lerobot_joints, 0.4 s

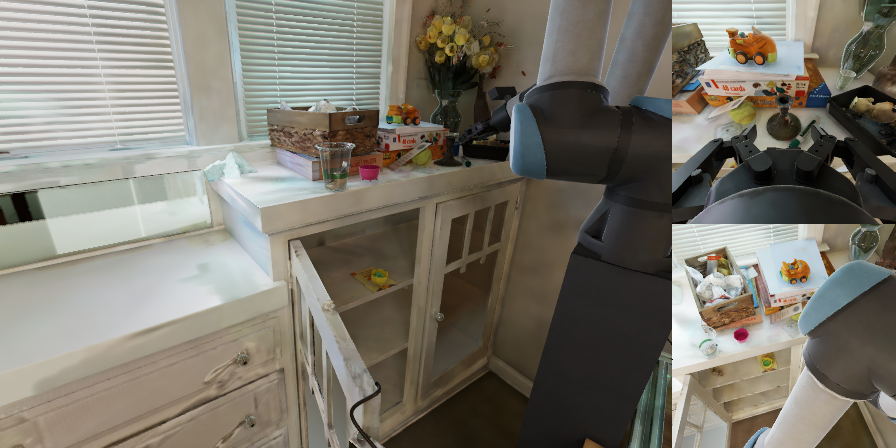R joints -252 -62 134 -200 -45 -42, 454 -383 478, 81 -19 -56, -22 -97 1, 85. Camera -3 688 637, 64 -67 -38, -72 -70 0
{"j1.pos": -251.5, "j2.pos": -62.3, "j3.pos": 133.9, "j4.pos": -199.7, "j5.pos": -44.8, "j6.pos": -42.4, "grip.pos": 100}

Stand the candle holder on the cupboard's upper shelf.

{"j1.pos": -251.0, "j2.pos": -52.9, "j3.pos": 131.5, "j4.pos": -215.0, "j5.pos": -40.9, "j6.pos": -35.6, "grip.pos": 72}
